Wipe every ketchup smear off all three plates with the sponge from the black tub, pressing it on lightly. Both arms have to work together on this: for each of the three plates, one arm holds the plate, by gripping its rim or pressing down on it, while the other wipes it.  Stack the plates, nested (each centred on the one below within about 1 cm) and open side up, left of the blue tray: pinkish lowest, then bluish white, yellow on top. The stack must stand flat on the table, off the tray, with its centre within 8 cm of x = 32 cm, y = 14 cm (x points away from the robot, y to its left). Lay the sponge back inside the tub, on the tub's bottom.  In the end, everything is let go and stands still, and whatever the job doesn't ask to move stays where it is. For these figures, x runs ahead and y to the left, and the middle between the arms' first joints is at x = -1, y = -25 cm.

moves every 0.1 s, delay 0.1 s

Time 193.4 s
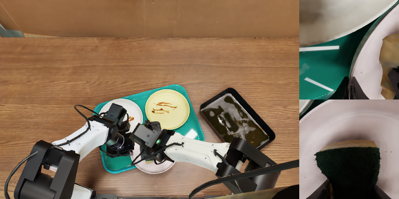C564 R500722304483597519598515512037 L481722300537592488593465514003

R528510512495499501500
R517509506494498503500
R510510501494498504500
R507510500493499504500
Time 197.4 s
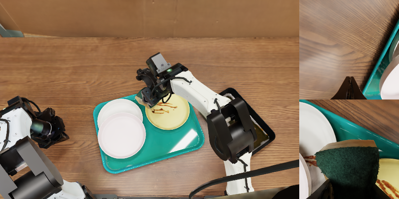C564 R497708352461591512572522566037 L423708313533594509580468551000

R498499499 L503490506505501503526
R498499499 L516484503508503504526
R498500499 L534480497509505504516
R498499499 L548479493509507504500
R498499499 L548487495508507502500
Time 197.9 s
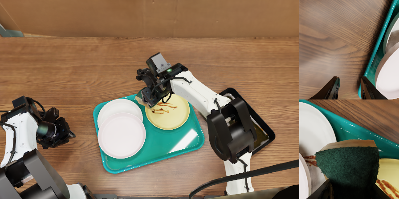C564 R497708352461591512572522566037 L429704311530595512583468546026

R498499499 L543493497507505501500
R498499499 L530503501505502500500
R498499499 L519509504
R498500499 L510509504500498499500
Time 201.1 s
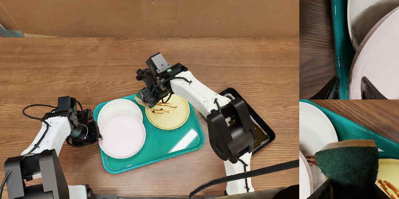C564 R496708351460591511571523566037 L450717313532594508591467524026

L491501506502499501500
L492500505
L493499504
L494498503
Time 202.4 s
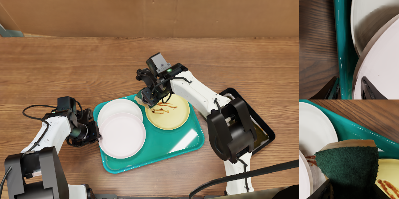C564 R496708351460591511571523566037 L449718314532594509591467524026

L498499502
L498499502
L498499502
L498499502
L498499502
L498499502
L498499501
L498499501
L498499501
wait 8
L502500498499503500500
L505500497498506500500
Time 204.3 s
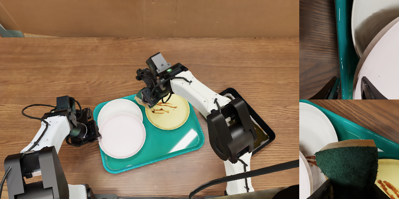C564 R496707351460591511571523566037 L448718315532594510591467524026

L507500497498507500500
L508500497498507500500
L507502496498505500500
L506504495498503500500
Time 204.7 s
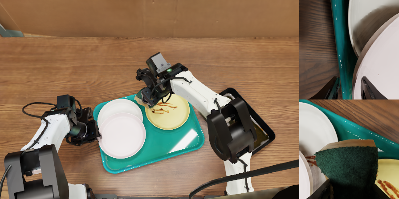C564 R496707351460591511571523566037 L448718315532594508592467520026

L505504495
L506504494
L506504494
L506504494
L505504494
L505504494
L505504494
L505504494
L505504494
L504504494
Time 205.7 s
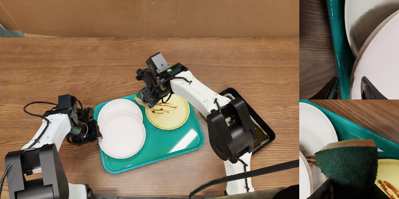C564 R496707351460591511571523566037 L449718314533594507592467519026

L503503494
L502503494
L501502496
L501502496
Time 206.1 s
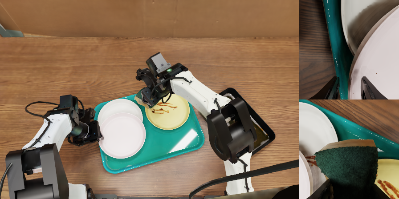C564 R496707351460591511571523566036 L450718314533594506593467518026

L501502496
L501502496
L500501497
L500501497
L500501498
L500501498
L500501498
L500501498
L501501498
L500501498
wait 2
L500500499500499500474
L500500499500499500474
L500500499500499500493
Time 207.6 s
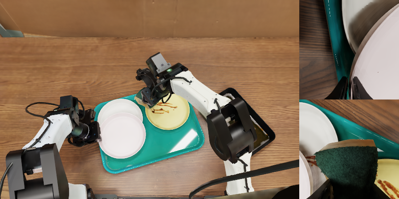C564 R496707351460591511571523566036 L450719313533594505593467519006

hold
hold
hold
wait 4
L499479505503500500498
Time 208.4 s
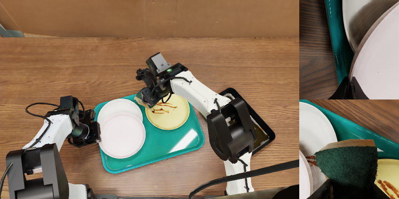C564 R496707351460591511571523566036 L450719313533594505592467520003

L497459510506500501498
L481444514509498502498
L466438521512495502498
L444459520508489502498
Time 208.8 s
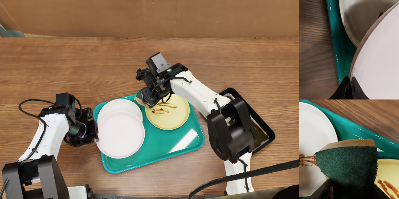C564 R496707351460591511571523566036 L448709311532595504592468522003

L430480520505486501498
L421492519504484501498
L419496517503485501498
L418493517504485501498
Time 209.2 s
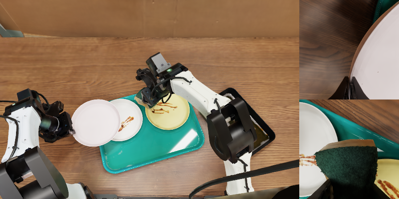C564 R496707351460591511571523566036 L426703316530595513586468541003

L417492518504485501498
L425503517504485502498
L432515517504486502498
L459534508502492500498
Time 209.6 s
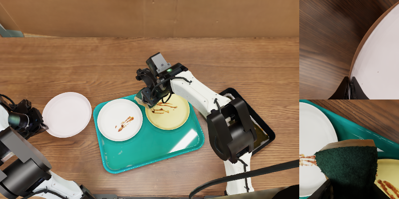C564 R496707351460591511571523566036 L401705321526595519576468556003

L479547500500497498498
L494544497
L499539495
L496527498
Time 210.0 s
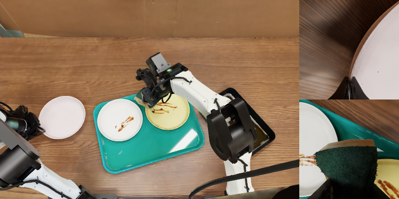C564 R496708351460591511571523566036 L395719322526595519573468560003

L494518499
L497511501
L500506504
L500504504
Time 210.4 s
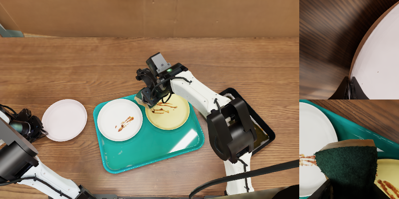C564 R496708351460591511571523566036 L395724322526595519573468561003

L499503503
L498503503
L498502503
L497502503
L497502503
L497502503
L497502503
L497502503
L498502503
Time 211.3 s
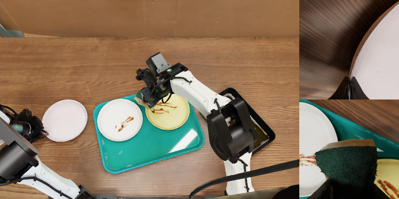C564 R496708351460591511571523566036 L395724322526595519573468561003

L498501503
L498499503
L498499503
L498499503
L499499503
L499499504
L499499503
L498499503
L498499503
L499499503
L499499503
L499499503
L499499503
L498499503
L498499503
L498499503
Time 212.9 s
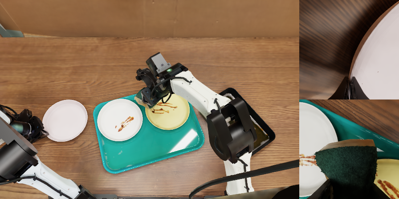C564 R496708351460591511571523566036 L395725322527594519572467561003

L498498503
L498498502
L498500502
L498502502
L498504502
L499505501500500499498
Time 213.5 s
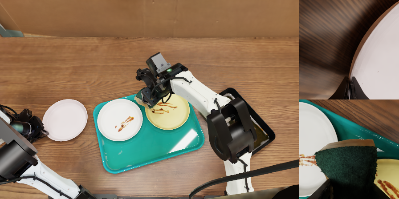C564 R496708351460591511571523566036 L395725322527594520572466560003

L499504500
L499504499
L499503498499500500524
L500503497498501501524
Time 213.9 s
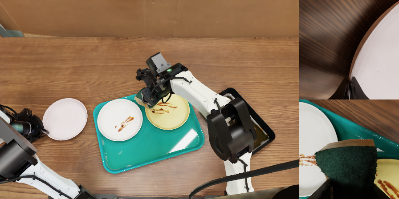C564 R496708351460591511571523566036 L395726323528594521572465560007

L499502497498501501516
L499501498
L489478498501500504500
L479456498503500506500
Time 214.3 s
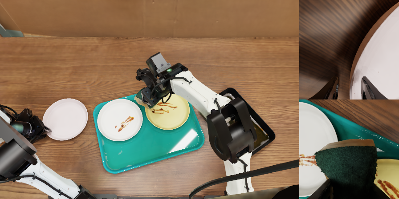C564 R496708351460591511571523566036 L395726323528594521572465560026

L500444492502497505500
L522440486502494505500
L550455484501490504500
L567476485500486502500
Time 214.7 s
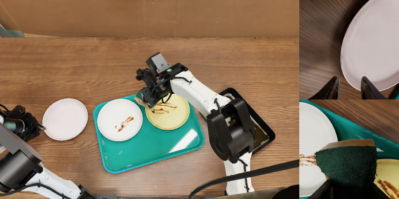C564 R496708351460591511571523566036 L397711320525594524571466561026

L577490485498483500500
L575492484497479501500
L573491483497477501500
L571492484498475500500
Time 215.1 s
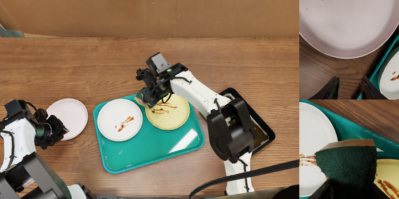C564 R496708351460591511571523566036 L424706316521594527566466567026

L566494485498473499500
L562496486498472499500
L547509491496473500500
L533522494495475501500
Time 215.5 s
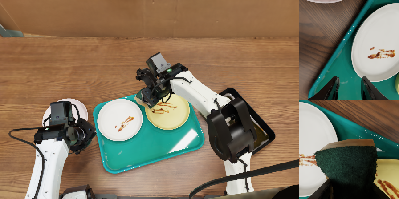C564 R496708351460591511571523566036 L450703312519593531556464574026

L513530497494479502500
L501530497495484503500
L496520497496490502500
L498511494497494501500
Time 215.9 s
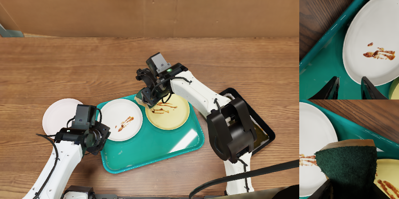C564 R496708351460591511571523566036 L457710313516594530544466583026

L498505495499497501500
L498504495
L498504495
L498504495
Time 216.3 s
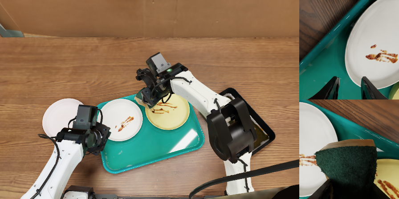C564 R496708351460591511571523566036 L457711313516594530541467585026

L498504495
L498504495
L498504495
L498504495
L497502496
L497500499
L498499500
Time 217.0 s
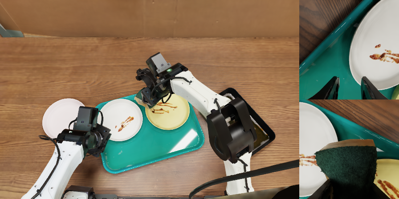C564 R496708351460591511571523566036 L457712311515595529541468585026

L498499500
L498499500
L498499500
L498499500
L498499500
L498500500
hold
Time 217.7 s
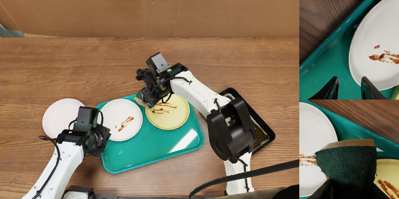C564 R496708351460591511571523566036 L457712311514594529541467585026

hold
hold
R488498492499499503500 L500511503
R475496485498499506500 L501522507499499501500
R460499475497498508500 L501529506497499502500
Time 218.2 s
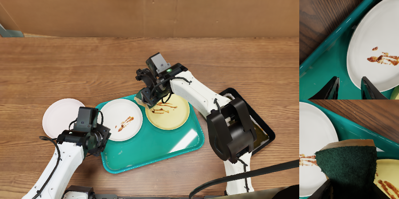C564 R495707351460591511571523567036 L457713313514594532541465584026

R451503468495499510500 L500531503496499502500
R458513468495501506500 L499523502497499502500
R468522472494503503500 L499518501497499501500
R480528479495504500500 L500514501
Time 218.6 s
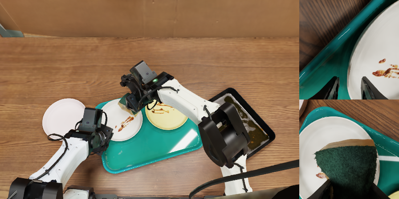C564 R479707344451586511566528570036 L458721315512594531541467585026

R488531485495504498500 L500512501
R497525490496503497500 L502508499
R502517495497503498500 L504505498498501498500
R504511497498503498500 L504503498
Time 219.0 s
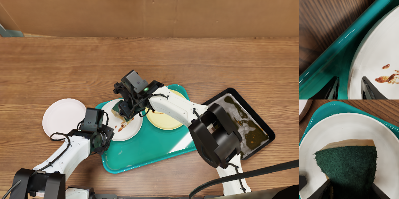C564 R473712340451586509566531568036 L458724316512595530541468585026

R504509498 L503503498
R505509498 L503503498
R504509497 L503503498
R504509497 L503503498
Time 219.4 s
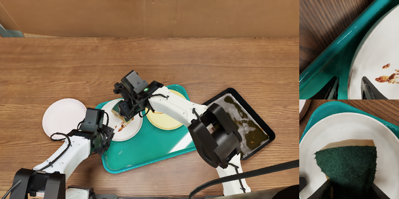C564 R473713340451586509567531567036 L458724316512595530541468585026

R504509497 L502503499
R504509497 L502502499
R504508497
R503507497
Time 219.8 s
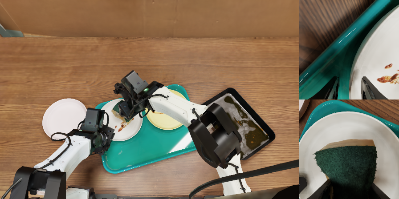C564 R473713340451587509568531567036 L458724315513595529541468586026

R502505498
R502504498
R501504498
R501504499
R501503499
R501503499
R501503499
R501503499
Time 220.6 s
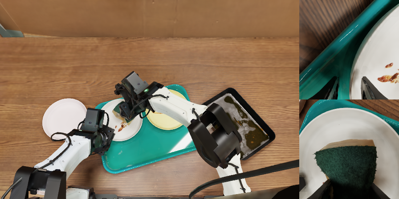C564 R474714340452587509568531566036 L459724315513595529541468586026

R501503499
R501503499
R500502499
hold
hold
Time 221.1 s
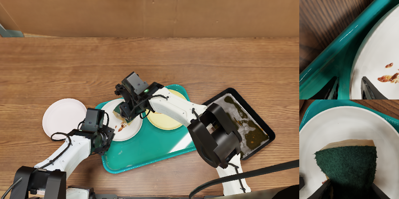C564 R474714340452587509568531566036 L459724315513595529541468586026

hold
R502510502 L499500500500500500474
R503519504500499501500 L499500500500500500474
R506526505 L499500500500500500493
R509528505
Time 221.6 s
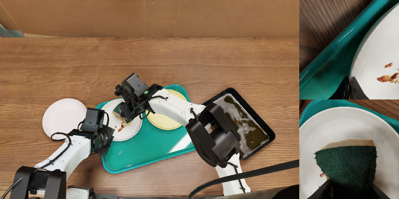C564 R473718340451587510568531566036 L459724315514595529541468586003

R507521504
R506515505500498501500
R505514505
R506518504
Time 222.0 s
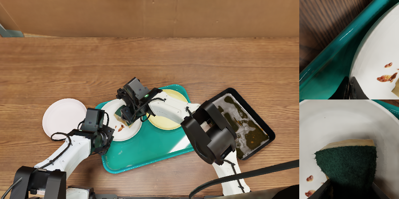C564 R474724340450586509567532567036 L459724315514595529541468585003

R502516504497499503500
R499513503494500505500
R492516490493499504500
R485518477493498502500
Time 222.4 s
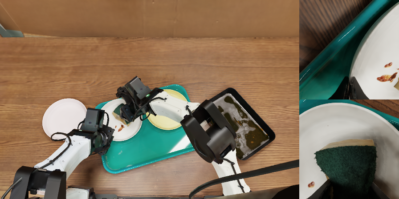C564 R472724342445583509565536567036 L459724316514595529541468585003

R482516473496499499500
R480513468498500496500
R485511466499500492500
R492509468499500490500
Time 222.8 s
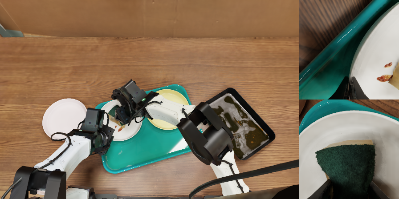C564 R466723339444582512565535568036 L459724316514595529541468585003

R503509476500499489500
R511508482501498489500
R522508496501499490500
R532508508500500490500
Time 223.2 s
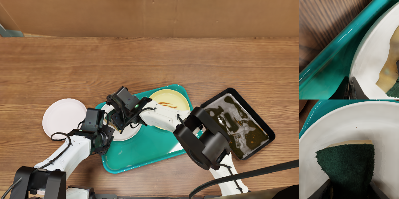C564 R464724335450585515567528568036 L459724316514595529541468585003

R535508515498499494500
R535507520497498497500
R528506527497499501500
R520504531498500503500
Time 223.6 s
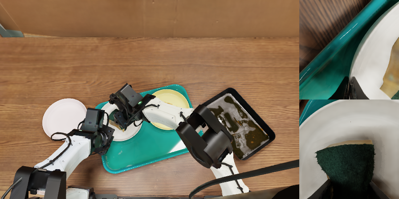C564 R468724337449585510565531569036 L459724315514595529541468585003

R511505523497501504500
R502505514495501505500
R493509496495500503500
R486514482494500502500
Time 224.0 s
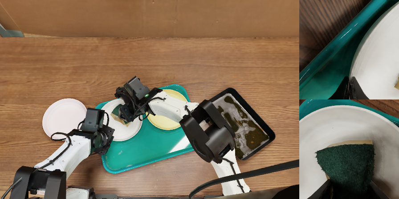C564 R471723342444583508564537568036 L459724315514595529541468585003

R486514476496501498500
R486514468498501495500
R490511467499500492500
R495509467499500490500
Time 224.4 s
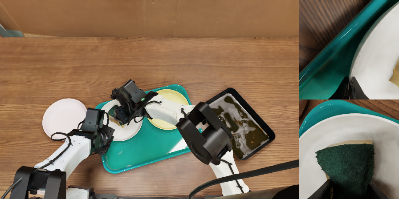C564 R465723340444582511565535568036 L459724315514595529541468585003

R500485481499500494500
R503461495498499498500
R516441505499500501500
R524424515502502504500
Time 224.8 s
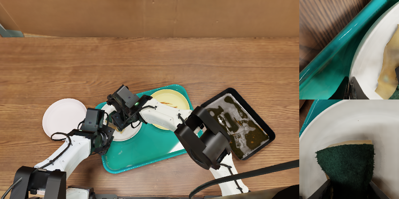C564 R466723333452587508568531567036 L459724315514595529541468585003

R546432521504510505500
R564447526505517505500
R578466521504520503500
R581479518502521501500
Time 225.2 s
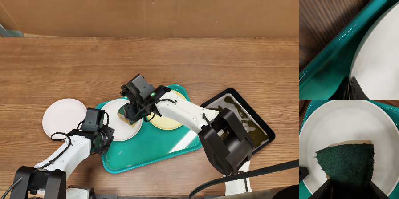C564 R482710336453587513575532558036 L459724315514595529541468585003

R578480516501520501500 L500478507503500500498
R576475517502519502500 L500455514506499500498
R574472516503518503500 L481441517509500500498
R574474514502517503500 L463434524513501500498
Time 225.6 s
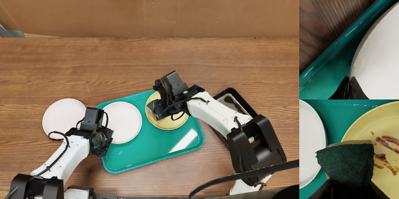C564 R509708340459589521587531538036 L458720312513596524541472587003

R571477511502517503500 L440454520510504501498
R568479511502516502500 L429475516508509502498
R558486508502511502500 L423488511506513502498
R550493507502505502500 L423491509506516502498
